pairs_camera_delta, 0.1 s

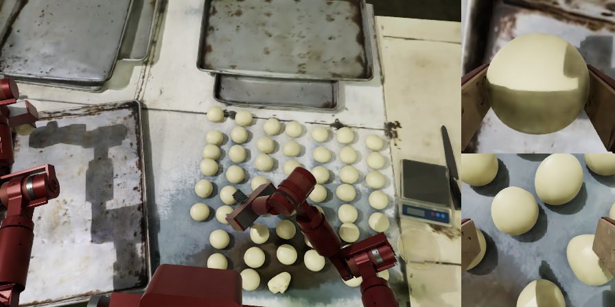R 28 158 1078, -30 16 94, 71 -62 34, 74. L -683 -89 1218, -12 22 97, 94 -29 18, 53. Camera 1114, 2 -46 -89

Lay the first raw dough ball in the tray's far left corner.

R: position x=+0 y=+0 z=+0 rotation rx=+0.0 ry=+0.0 rz=+0.1 grip=+1 | L: position x=-3 y=-1 z=+12 rotation rx=+0.0 ry=+0.0 rz=+0.1 grip=-2
